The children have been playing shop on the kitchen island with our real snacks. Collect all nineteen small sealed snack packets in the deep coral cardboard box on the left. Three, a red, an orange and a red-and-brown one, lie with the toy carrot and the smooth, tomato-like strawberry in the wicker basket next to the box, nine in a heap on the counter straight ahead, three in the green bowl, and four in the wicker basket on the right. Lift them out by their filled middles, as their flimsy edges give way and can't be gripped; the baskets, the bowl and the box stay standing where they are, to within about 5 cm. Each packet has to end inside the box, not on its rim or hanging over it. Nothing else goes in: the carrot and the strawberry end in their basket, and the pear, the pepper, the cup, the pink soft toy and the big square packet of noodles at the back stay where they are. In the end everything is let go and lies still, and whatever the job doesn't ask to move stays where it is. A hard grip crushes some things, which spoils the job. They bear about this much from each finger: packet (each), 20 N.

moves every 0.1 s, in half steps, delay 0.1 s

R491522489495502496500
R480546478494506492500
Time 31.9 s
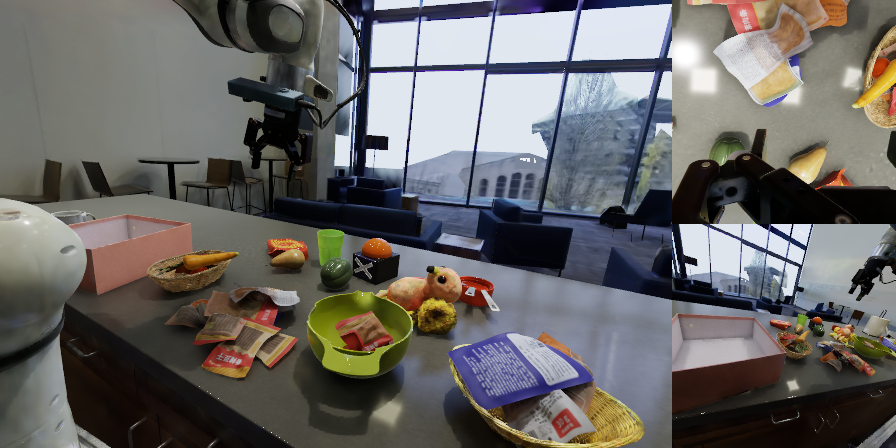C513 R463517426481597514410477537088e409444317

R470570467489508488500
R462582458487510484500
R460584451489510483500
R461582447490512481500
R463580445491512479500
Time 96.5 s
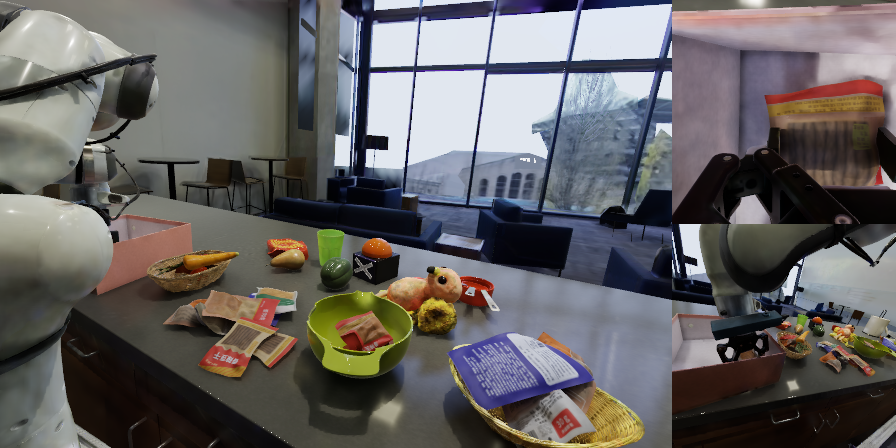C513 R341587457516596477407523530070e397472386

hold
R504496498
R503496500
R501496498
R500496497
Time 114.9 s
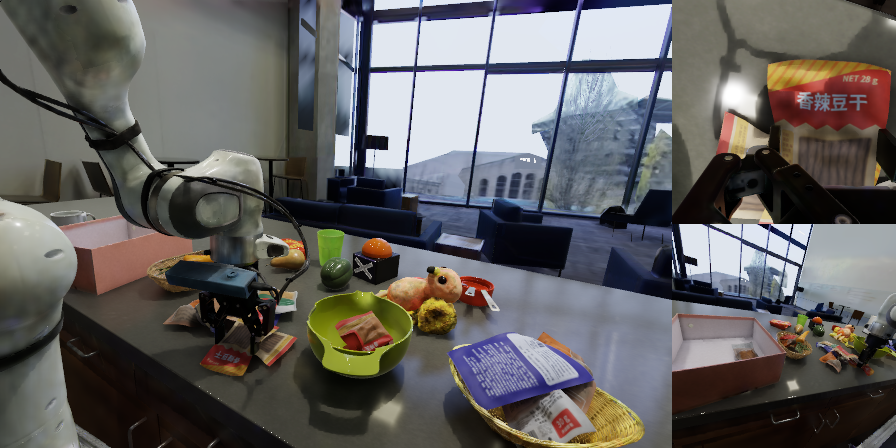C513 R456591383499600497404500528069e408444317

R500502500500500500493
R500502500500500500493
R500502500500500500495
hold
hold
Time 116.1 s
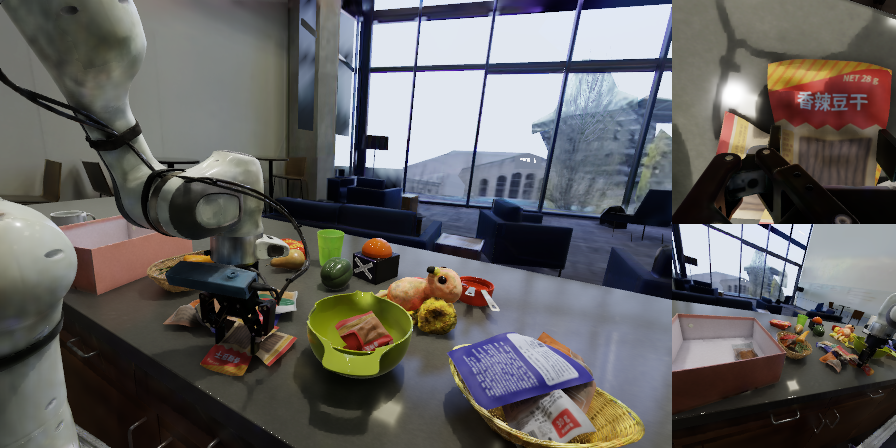C513 R456591383499600497404500528068e409444317

R498498499500500500494
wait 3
R498480499
R498460499
R498430499
R500404500
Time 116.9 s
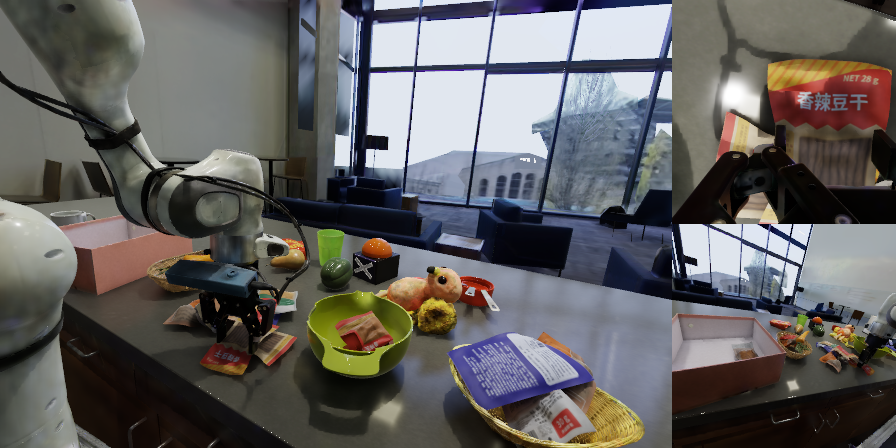C513 R455589383498600496404499528062e406445313

R502380501
R502368501
R500398500
R498432499
R498466496
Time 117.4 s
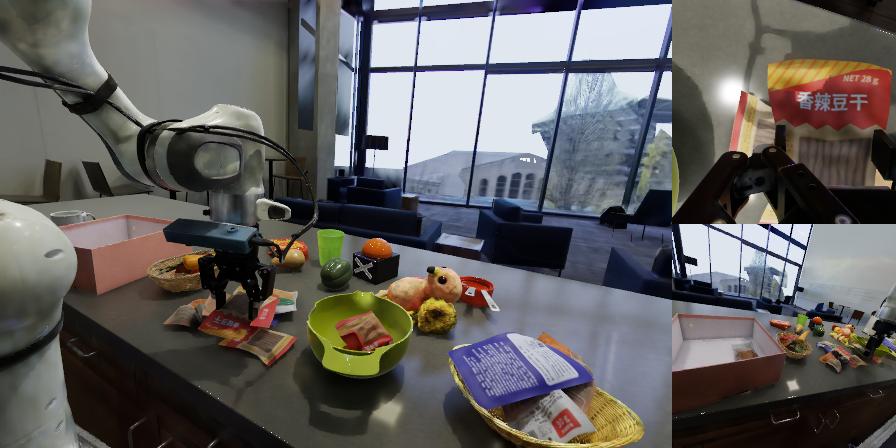C513 R456572384498600498404499528062e399448300

R498484496
R500492497
R500492497
R503492497
R504492498
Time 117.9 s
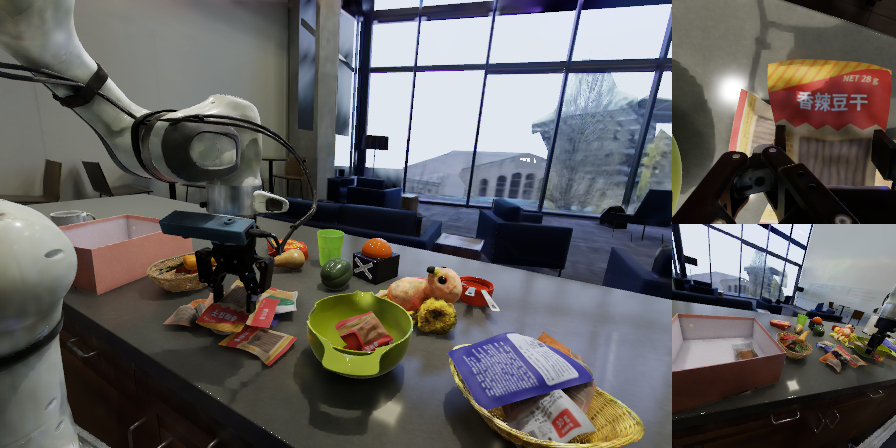C513 R455571383498600497404499527062e397450297

R506492500
R506494500
R506496500
R504498498
hold
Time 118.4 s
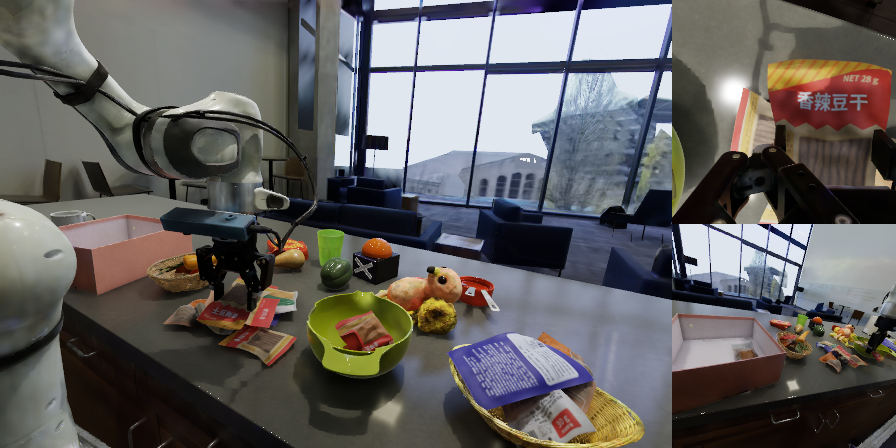C513 R456569383499600497404500527062e396450297

hold
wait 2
R480488515
R460476529
R441464545502502501500
R430456556
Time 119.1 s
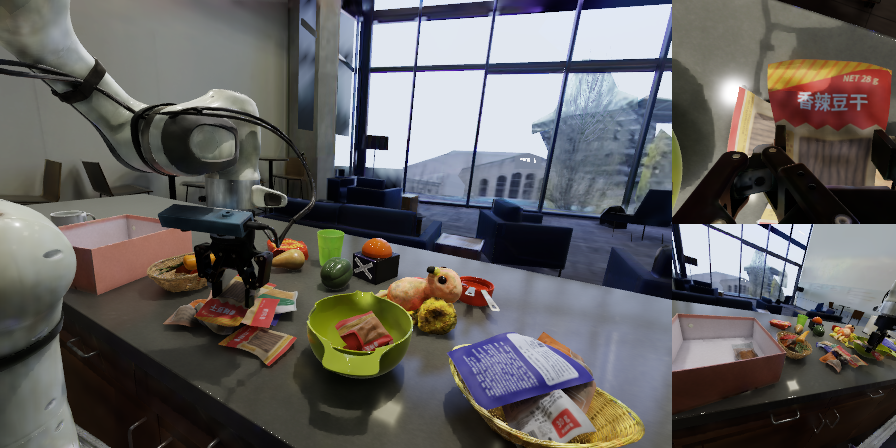C513 R452567385498600496404499528062e396450297

R423454561503500503500
R444468545
R446468543502500504500
R441468545
R432462553502502504500
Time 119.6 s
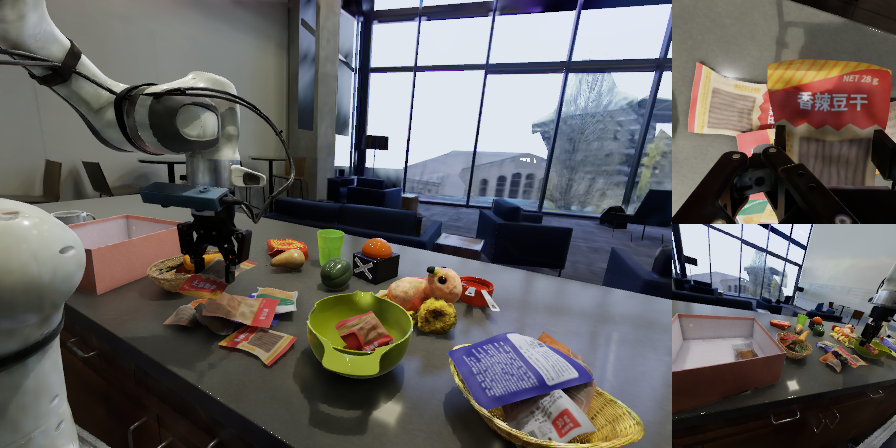C513 R441560394497600498404498528062e396451294

R441468545
R439472548502500504500
R435474550
R428474557500502506500
R442480548
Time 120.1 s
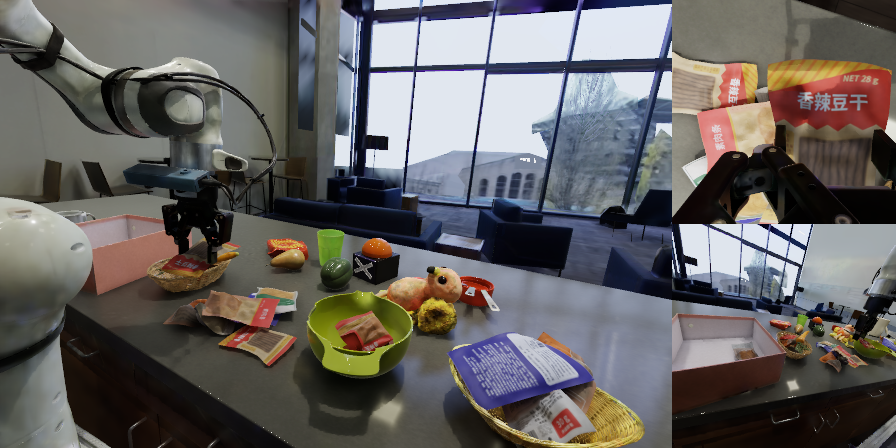C513 R430554403495600500404496528062e397451294

R438488552
R435494555498502506500
R426496563498502506500
R439498554
R438502558
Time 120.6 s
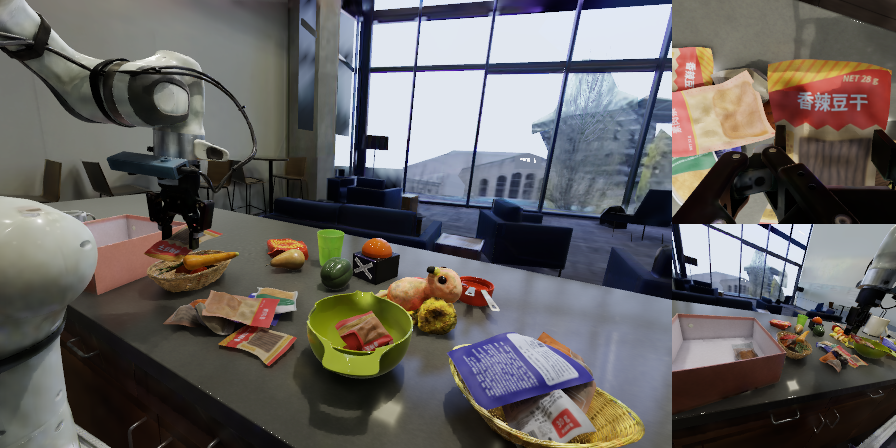C513 R418550411493600501404493529062e399449298

R435506563499502504500
R425508570
R440510562
R439512566502502504500
R437512569
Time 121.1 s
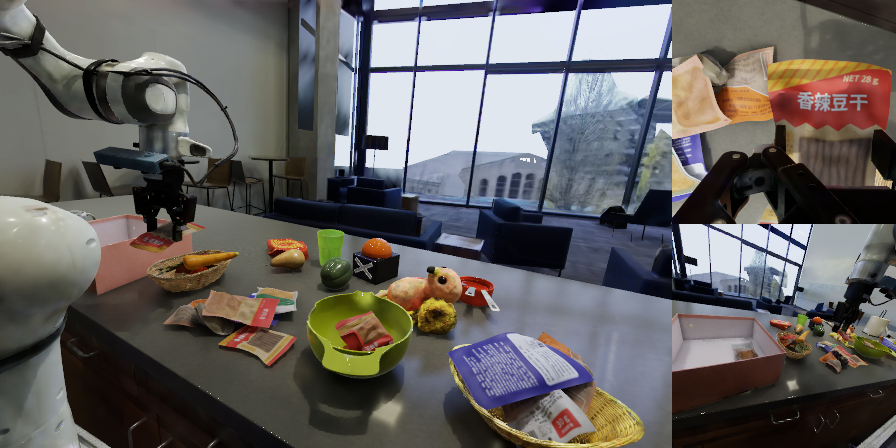C513 R406550419492600500405492529062e400447305

R427512575503502505500
R438512565
R436512567
R434512570502504504500
R426512576503504505500
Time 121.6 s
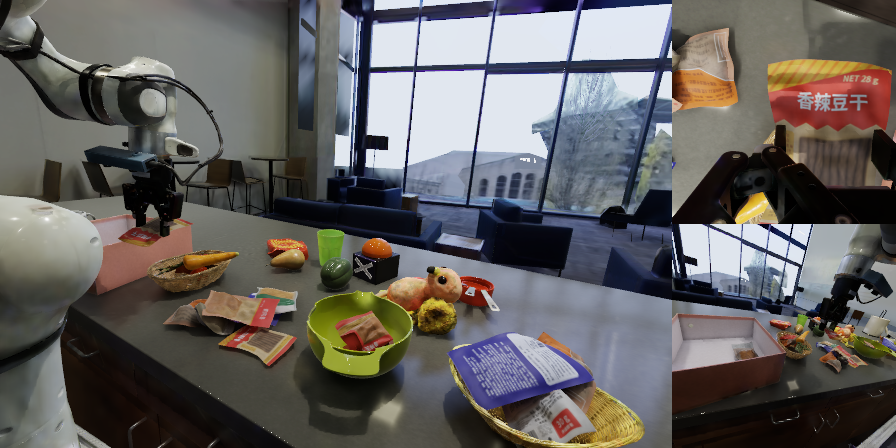C513 R395550428490600501405490529062e401445314

R438512565502504504500
R436514567500502506500
R432514571500502506500
R424514578503504505500
R436514567502504504500
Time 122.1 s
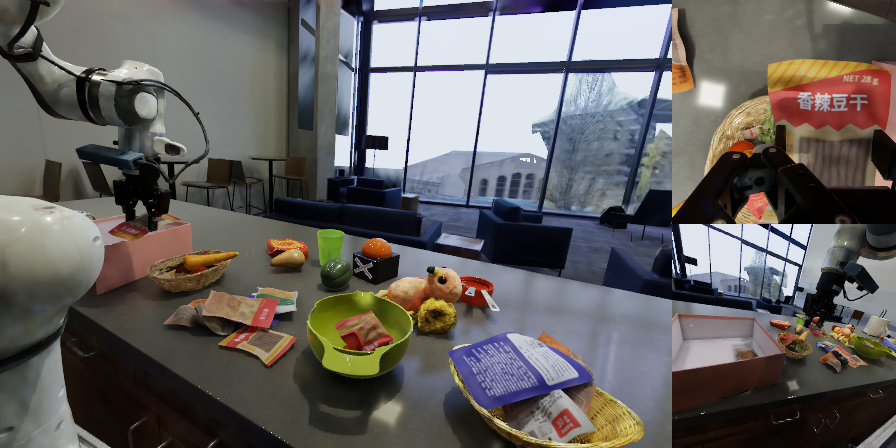C513 R382549438488599502405488529062e402444324

R433516567
R434516570502502504500
R427514577
R442516566
R441518568502502501500
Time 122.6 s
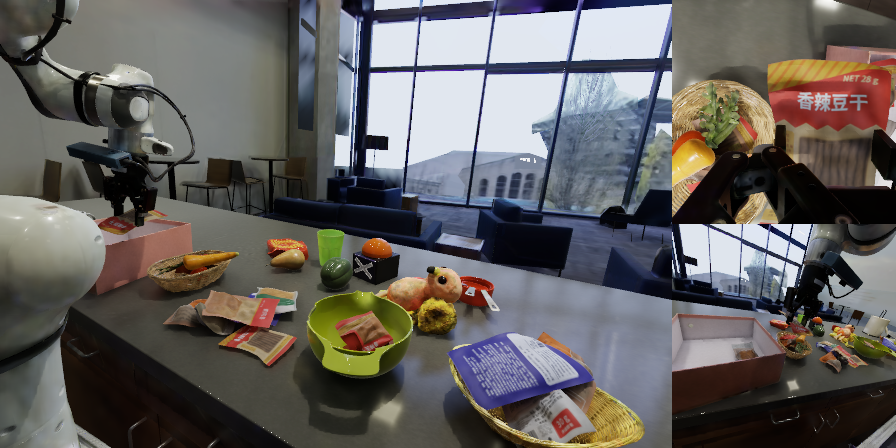C513 R369549447484599503406484530062e403444334

R440520572
R433518580503502500500
R445520569
R442520572503502500500
R440522575
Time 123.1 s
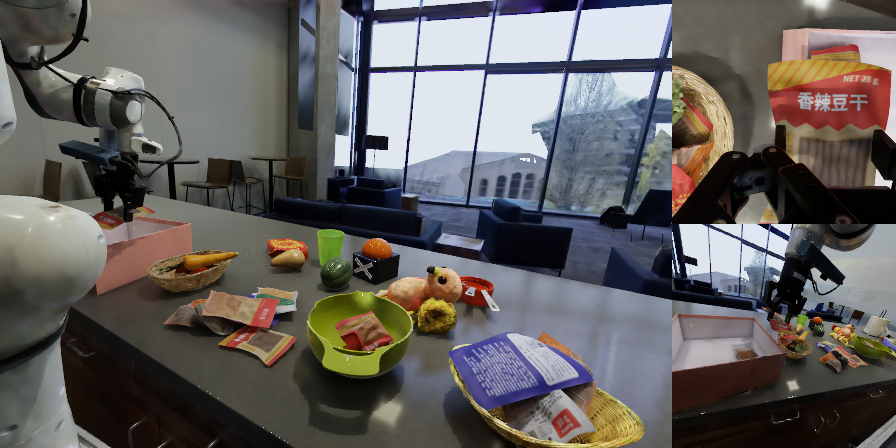C513 R358549456482598503406482530062e403446345

R432520581504502501500
R442522569
R440522572
R438524574
R429522581504502498500
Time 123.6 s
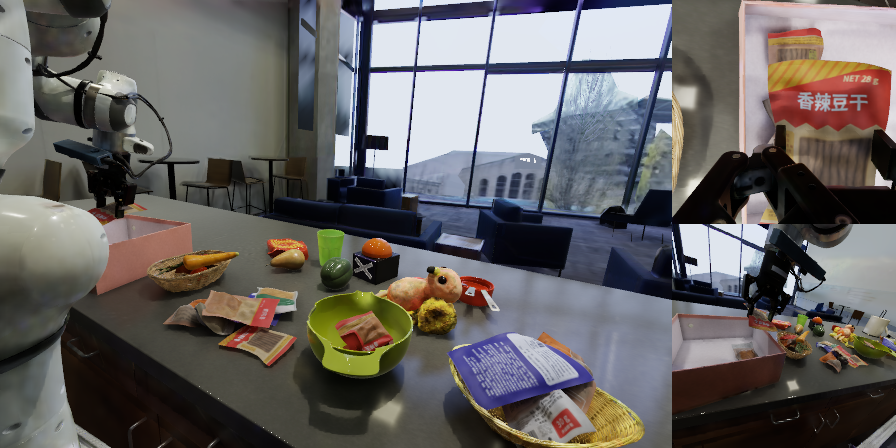C513 R346548465480598504407480530062e402450356

R441524568
R439526569503502500500
R438526571
R430526577501504498500
R442526566
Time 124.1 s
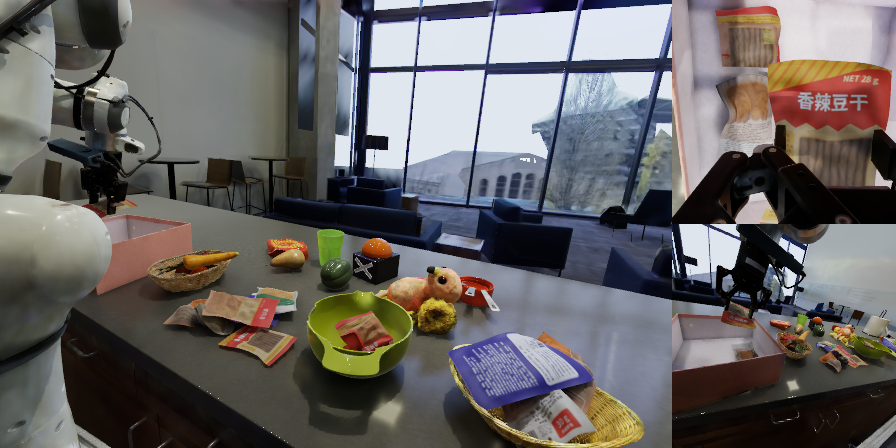C513 R334548475478597507408477531062e400455366

R442540566500502497500
R443554567500502497500
R438564574
R454560561500502497500
R465580551
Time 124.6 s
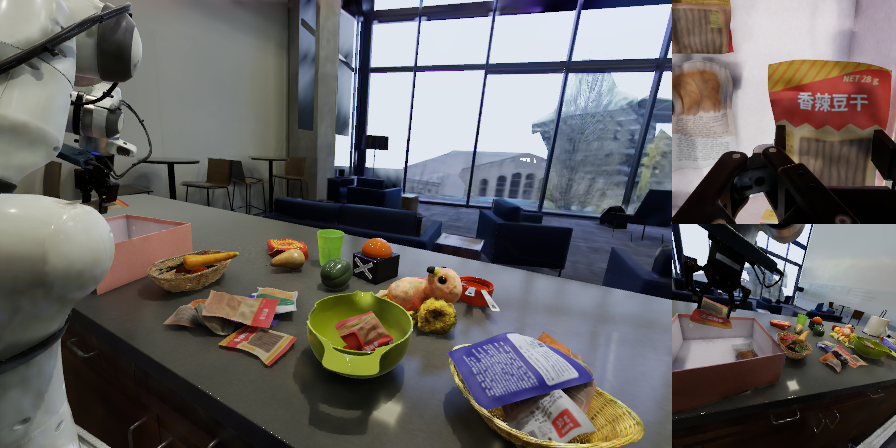C513 R322551483475597507408475531062e397463376

R477596543501502496500
R481612541504502495500
R485598537505502497500
R487604531507502495500
R491604526505502494500
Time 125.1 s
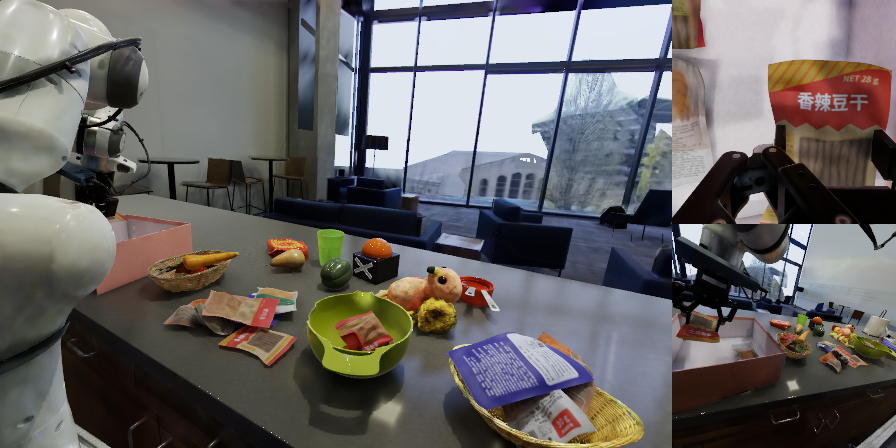C513 R318564487474596505409473532062e394470384

R496604523505502494500
R496600520505502494500
R499578520506500492500
R500570518506500492500
R500562516506500492500
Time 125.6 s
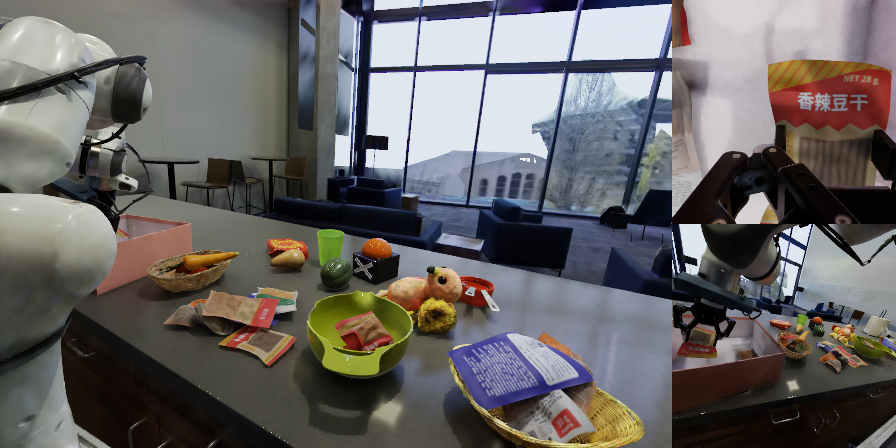C513 R317576488474596505409473532062e393475388

R500560516506500492500
R501560514506500492500
R501558514506500492500
R501556514506500492500
R501554514506500492500
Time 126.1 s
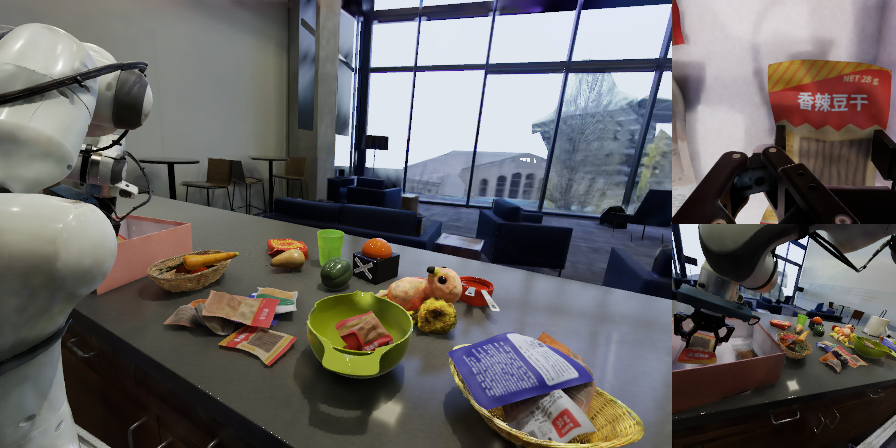C513 R317580489474596506409473532062e392477389

R501552514506500492500
R503550513506500492500
R504544514505500494500
R504538514505500494500
R504536514506500492500
